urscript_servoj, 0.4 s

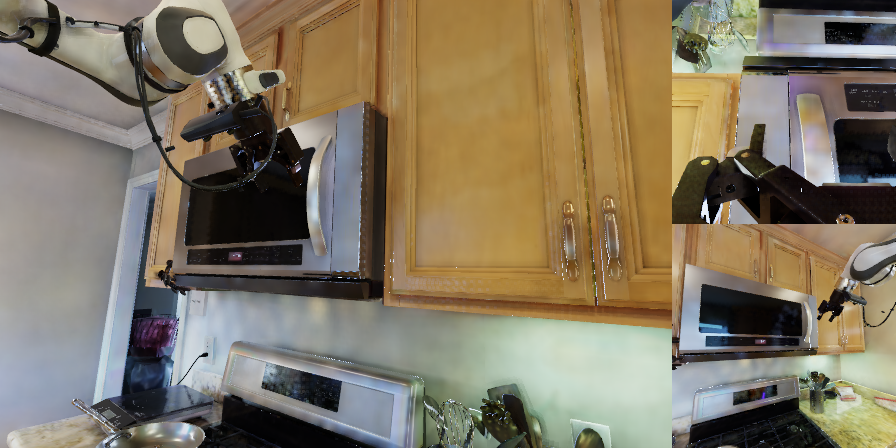R joints -5 -29 1 -112 -3 127 7, 541 -39 701, 67 -10 -74, 17 99 2, 87. Camera 0 -425 524, 89 43 17, 43 -90 4
servoj([-0.0867, -0.5020, 0.0217, -1.9595, -0.0527, 2.2113, 0.1270])
rq_move(1)

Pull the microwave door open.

servoj([-0.1057, -0.5020, 0.0386, -1.9785, -0.0825, 2.2667, 0.1547])
